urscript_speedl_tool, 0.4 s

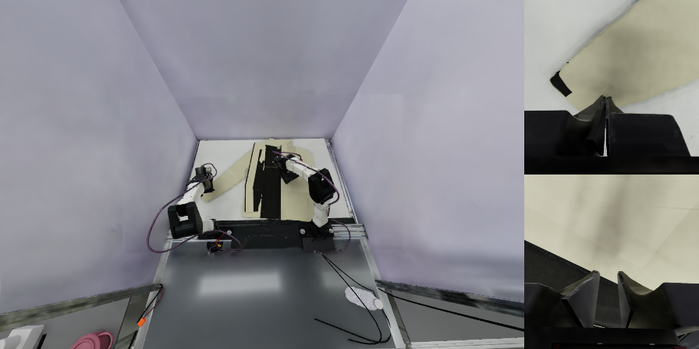R 163 892 481, 37 92 16, 43 -1 -90, 23. L -358 901 415, -15 89 43, 98 7 20, 0. Camera 959, -1 86 51, 100 1 0

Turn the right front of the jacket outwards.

speedl(in_tool([-0.010, -0.002, 0.023, -0.05, -0.01, 0.05]), a=5) # right
rq_move(184) # right
speedl(in_tool([-0.037, -0.001, 0.047, -0.01, -0.06, -0.02]), a=5) # left
rq_move(255) # left
